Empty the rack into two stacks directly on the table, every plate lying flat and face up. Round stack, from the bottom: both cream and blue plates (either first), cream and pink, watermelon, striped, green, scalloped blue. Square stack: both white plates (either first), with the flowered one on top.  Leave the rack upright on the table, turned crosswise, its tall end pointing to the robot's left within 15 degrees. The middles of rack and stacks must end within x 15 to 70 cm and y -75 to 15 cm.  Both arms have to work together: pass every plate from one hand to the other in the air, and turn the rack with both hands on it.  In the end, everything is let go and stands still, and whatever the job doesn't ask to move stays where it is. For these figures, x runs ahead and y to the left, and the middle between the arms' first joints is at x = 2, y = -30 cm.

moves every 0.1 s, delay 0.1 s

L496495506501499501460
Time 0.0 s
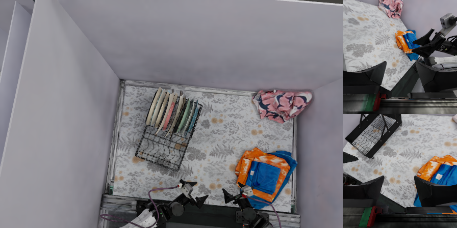C582 R578840200464545582593518531092 L538834197579521557558444440093

L492490511502498502460
L483478524504496503460
L476463535506494504466
L471448542508494504471
L469445541509496506484
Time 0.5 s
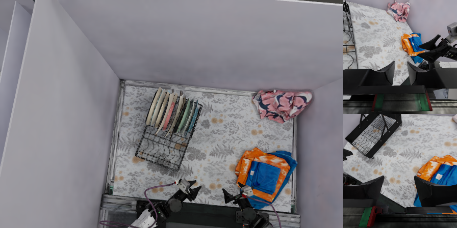C582 R578840200464545582593518531092 L530827208572522566566448446023

L468451539508498509500
L468456537508499510500
L468458535507499510500
L467458535507499510500
L466456535507499510500
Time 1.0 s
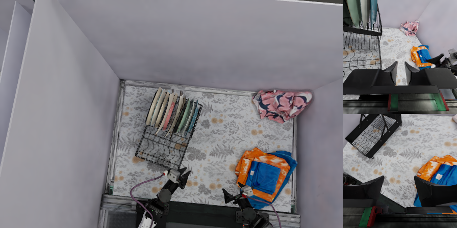C582 R578840200464545582593518531092 L515810228561523576577459451022

L465452535509499509500
L465453535509500509500
L464455535508500509500
L463456535508500509500
L463455535509499509500
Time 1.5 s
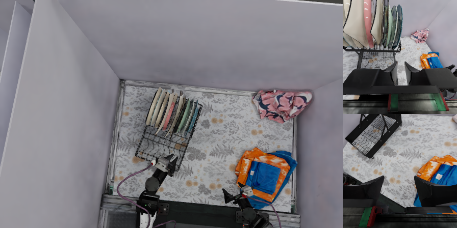C582 R578840200464545582593518531092 L498793246551522583585471456022

L463456534509499508500
L462456535509499508500
L463458535508499508500
L464461535508499508500
L477471531506500507500
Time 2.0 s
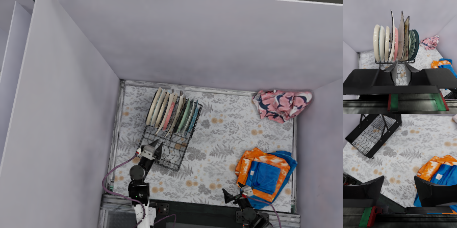C582 R578840200464545582593518531092 L481778263542517589590483460022

L487479528505501505500
L499488520503502503500
L504492514503502502500
L506492505502502501500
L504490501503502501500
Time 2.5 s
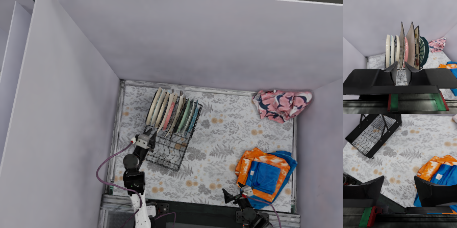C582 R578840200464545582593518531092 L477776272541518589591486461022

L504487499504502501500
L504488498504501501500
L504489498503501501500
L504489499503501501500
L503489499503501501500
L502493499
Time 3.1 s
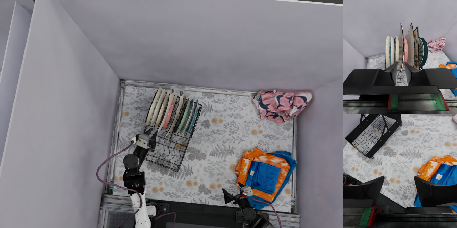C582 R578840200464545582593518531092 L477773272542516590591488460022

hold
L500503501
L500503501
L500503501
L500502501
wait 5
L503502503
L506503508499500501500
L512506516497501502500
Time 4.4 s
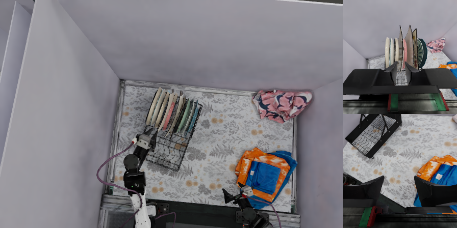C582 R578840200464545582593518531092 L479773272543516589590488459022

L514508524496500502500
L515511527496499502500
L514513526495498502500
L510514520496497502500
L506511515498497502500
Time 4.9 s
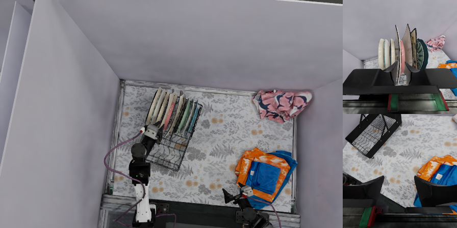C582 R578840200464545582593518531092 L487778282545522587589487457022

L500513510500497502493
L498515509501498501493
L497520511501498501495
L497520512
L497510510504498501500
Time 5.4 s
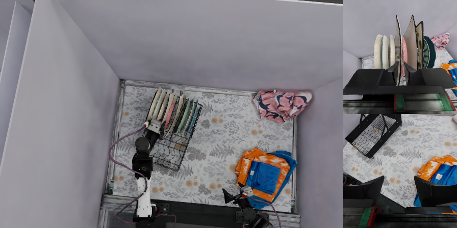C582 R578840200464545582593518531092 L487785285544524587590487458016

L497513508
L497514504
L497515503
L497516501497498500500
L497512500
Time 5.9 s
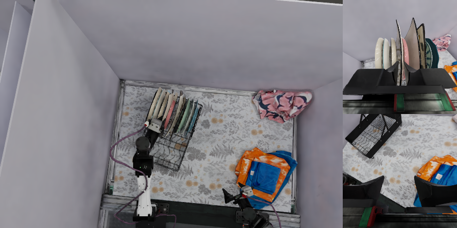C582 R578840200464545582593518531092 L487786287543522587590489458016

L497508500
L497506500
L498504499
L498504499
L498504499
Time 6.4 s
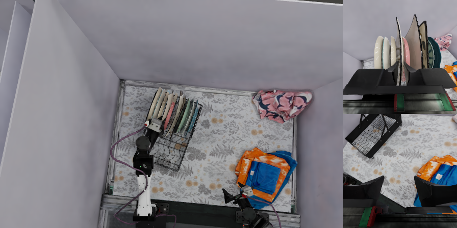C582 R578840200464545582593518531092 L487787287543521588590489458016

L498504499
L498504499
L498504499
L498504499
L498504499
L498504499
L499504499
L500504499498500500485
L501504499498500500485
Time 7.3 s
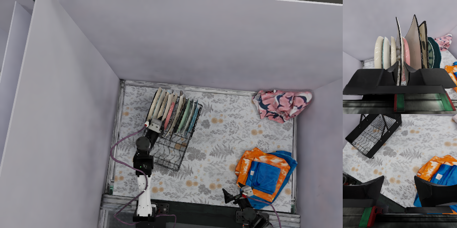C582 R578840200464545582593518531092 L487787287543521588590489458011

L501504499498500500491
L501503499499500501493
L500503499499500501493
L499503499499499501493
L500499499
L500495498
L500484497
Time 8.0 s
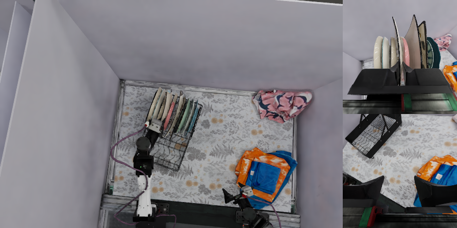C582 R578840200464545582593518531092 L488787287543521588590489458009

L500474495
L500460494
L502445491504501499493
L503429489511501497493
L503414486519501496493
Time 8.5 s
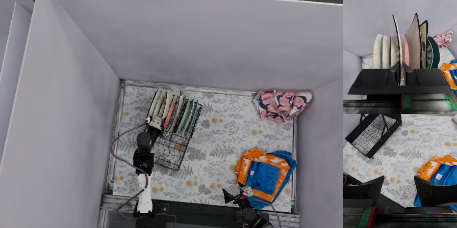C582 R578840200464545582593518531092 L488786288542532585591486460009

L504408483524501495493
L505403483527501495493
L505411486527502495493
L505418490527503496493
L504427495526503497493
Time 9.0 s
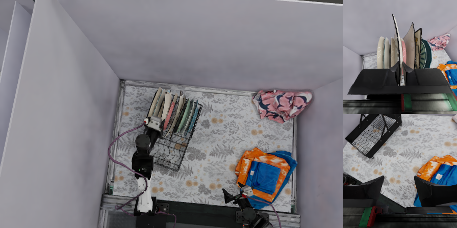C582 R578840200464545582593518531092 L487779285540531586592485463009

L506429496526503497493
L507429496526503497493
L506429496526503497493
L505430496526503497493
L505432497525503497493
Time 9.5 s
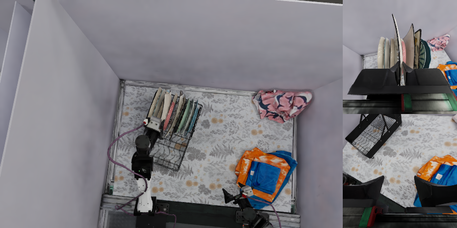C582 R578840200464545582593518531092 L487776284540530587592485463009

L506440499524504498493
L506448500521504498493
L506459503518503499493
L505465502516503499493
L504467502515502500493
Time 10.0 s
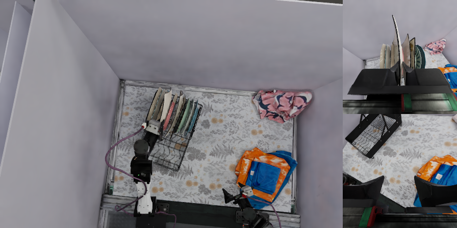C582 R578840200464545582593518531092 L487769284541522589591486461009

L504469501514502500493
L503474501511501500493
L501479500509500500493
L500484499507500500493
L500489500505499501493
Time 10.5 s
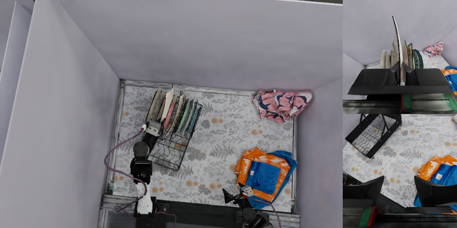C582 R578840200464545582593518531092 L488762284544512589590489458009

L499496501
L499502503
L498505504
L499505503
L498505504
L498505503
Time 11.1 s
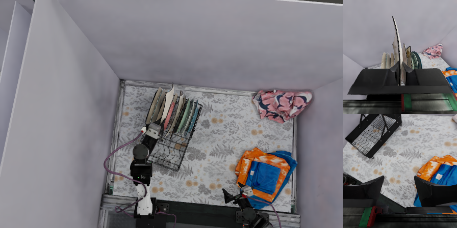C582 R578840200464545582593518531092 L489760283543510590590491457009

L498505503
L498505503
L498505503
L498505502
L498504502
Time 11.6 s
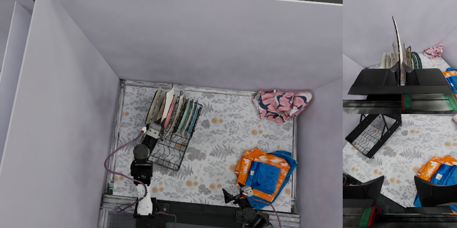C582 R578840200464545582593518531092 L489760284543510590590491457009

L498504502
L498503501
L498503501
R501497501498500502463 L495499495500499500493
R501494503496501504463 L493494488501499501493
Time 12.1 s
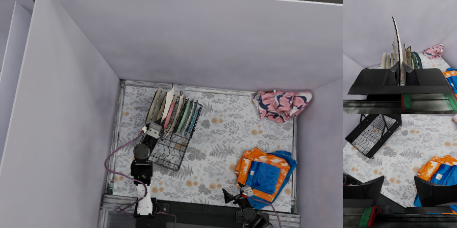C582 R578840200464545582593518531083 L489760284543510590590491457009

R503486506492502509473 L486483472505498501493
R503476508488503514500 L479469458509496502493
R501468510485503519500 L475457443513496502493
R499466508483501521500 L471444436517495503493
R497469505481500522500 L473446433519496504493
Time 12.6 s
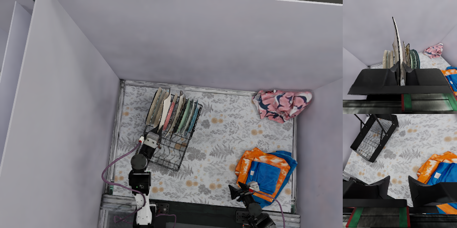C582 R583833205465549579592534520055 L484753270541505591591495460009

R497471503480498523500 L477454436518497504493
R497471501480498523500 L486471440515499504493
R497470501480498524500 L494483443511502504493
R497469500480498524500 L502494445509504504493
R497469500480498525500 L506499446509505504493
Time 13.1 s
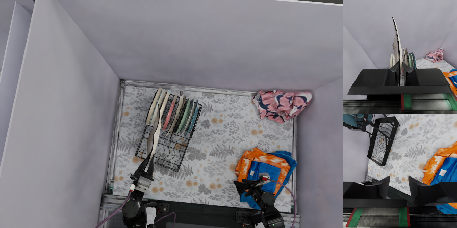C582 R586823211456557570581558505055 L479737239538486591593508463009

R499469500480498525500 L512508447508506505493
R499467500481498525500 L516514449508507506493
R500466500481498526500 L519524454507509507493
R500467500481498526500 L519533461505509507493
R500468499481498526500 L518545471502509508493
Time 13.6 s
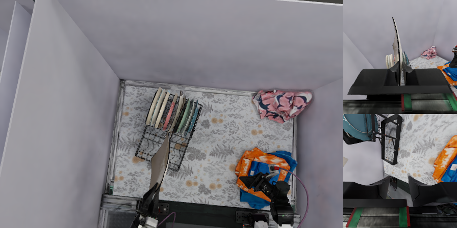C582 R590813216444557560563577487055 L487741209548475584587521456009

R500468498481498525500 L517553480500510508493
R498473496485498521500 L516560488499510509493
R497477495488498518500 L514567496497510509493
R495484492492497513500 L512571502497510509493
R494488492494497509500 L512572505498511509493
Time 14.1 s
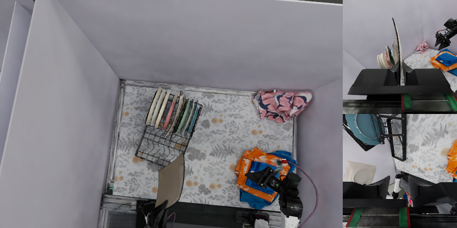C582 R592806218433553552546584473055 L496762192563476574577534445009

R495490494497497506500 L513573510500511510493
R496491495498498505500 L513572514502512510493
R496491496499498505500 L517570518504513510493
R497492497499498504500 L520569522505512510493
R497493497499499504500 L527563526508511510493
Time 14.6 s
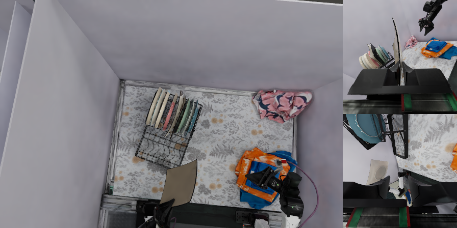C582 R591804216431552550544585471055 L504791189582481554556545430009

R499495498 L530558532511508510493
R499498499 L536548536515504511493
L542538534518504511493
L547522530522502512493
L551512524525504512493
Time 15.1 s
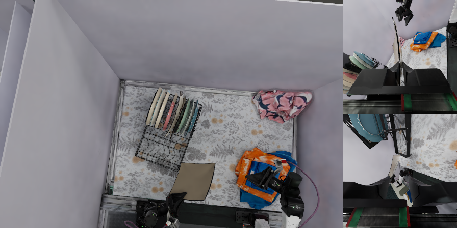C582 R590803216429551549541586470055 L521815193595490531531558425009

L545501522528501512493
L539494521530500511493
L531490523530498511493
L525483523531498511493
L519475521527498508493
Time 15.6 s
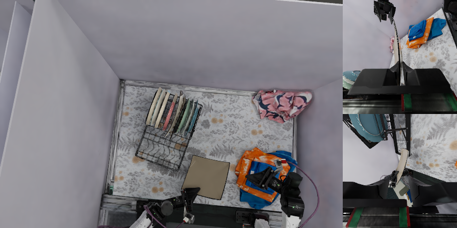C582 R590803216429551549541586470055 L536824197597505522510577438009

L515470518525498504493
L510472513519499501493
L507479510513499500493
L506483508509499500493
L506483508507499499493
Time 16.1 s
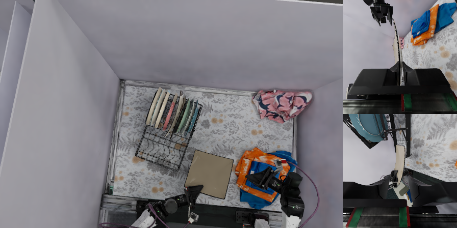C582 R590803216429551549541586470055 L538820199597505523507587451009

L506484508506499499493
L506484508506499499493
L505485507505499499493
L503487504505499498493
L501491502503499498493
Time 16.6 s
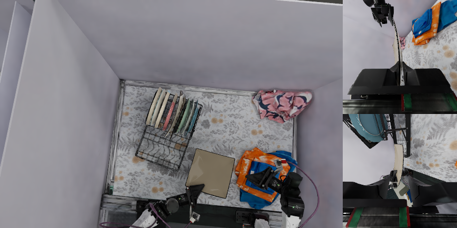C582 R590803216429551549541586470055 L540817201597505523506589454009

L500495501
hold
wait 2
R496504499
R492507497
R484514494
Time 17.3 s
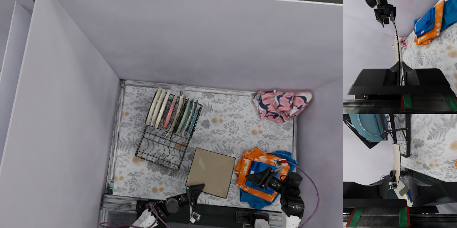C582 R590803216429550550541586471055 L540816201597504524507589456009

R476521490
R474523489
R476521492
R484515499501503499500
R490511503501503499500
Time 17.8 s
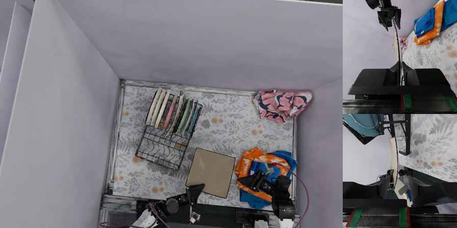C582 R580810211428551547542586471055 L540816201597504524507589456009

R493508506501503499500
R494508505
R486512505
R479514506
R472517508
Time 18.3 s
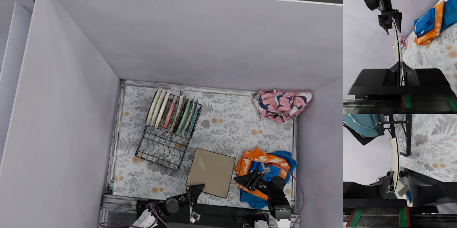C582 R576811213428551548542586472055 L540816201597504524508589456009

R469517510
R475515512500504499500
R480515514500505499500
R490513513499505499500
R496512510499505499500
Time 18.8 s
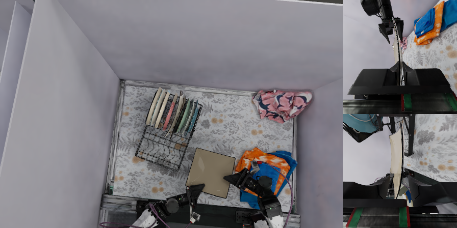C582 R565814214428551547543586473055 L540816201597504524508589455009

R500510506499504499460
R501509504499503499460
R500510502499502499460
R500509501499501500482
R500508501499501499488
